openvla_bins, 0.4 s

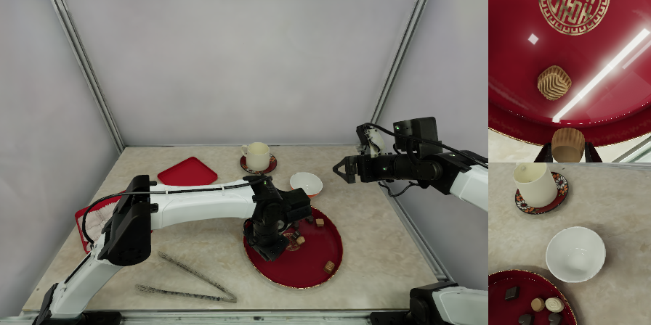R 295 14 649, -37 3 93, 92 -9 37, 90. L 59 245 634, 7 73 68, 70 46 -55, 23. Camera 666, -1 -77 -64

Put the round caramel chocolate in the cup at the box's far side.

128 128 128 128 128 128 255 74 103 131 128 100 106 55
